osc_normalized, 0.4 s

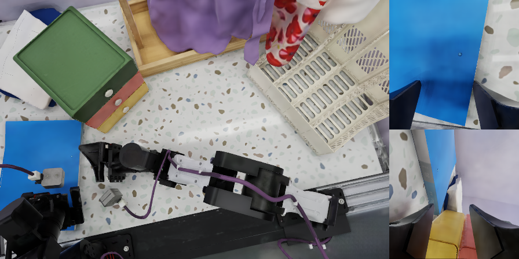R 274 269 59, 16 97 -21, 5 20 98, 53. L 147 370 35, 52 18 -84, -7 -97 -25, 74. Camera 147 -4 758, 18 -3 -98, -21 -98 0

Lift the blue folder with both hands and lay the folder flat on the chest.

[0.000, 0.000, 0.000, 0.000, 0.000, 0.000, -0.23, 0.000, 0.060, -0.001, -0.006, 0.002, 0.000, -0.72]
